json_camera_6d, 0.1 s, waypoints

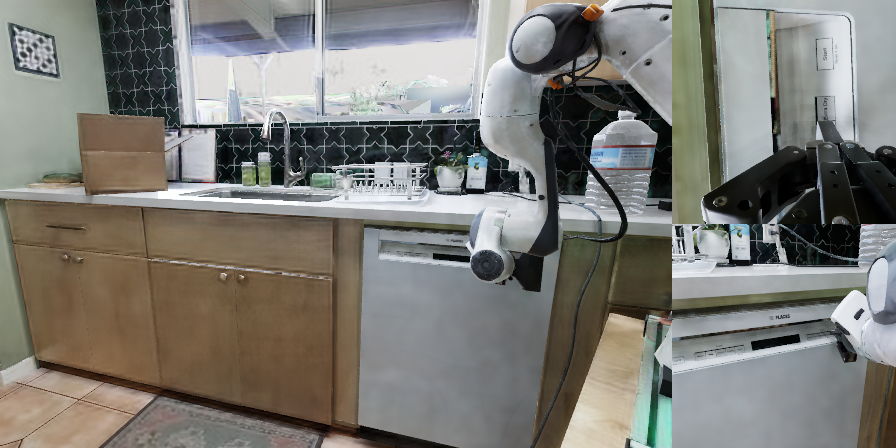R 518 117 1037, 55 8 83, -13 99 -1, 0. Camera 181, 1 -98 -21
{"arm": {"position": [0.518, 0.117, 1.037], "rotation": [0.829, 0.099, -0.551, -0.125, 0.992, -0.011], "gripper": 0.000}}

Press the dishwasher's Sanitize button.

{"arm": {"position": [0.528, 0.124, 1.035], "rotation": [0.818, 0.130, -0.560, -0.172, 0.985, -0.023], "gripper": 0.000}}
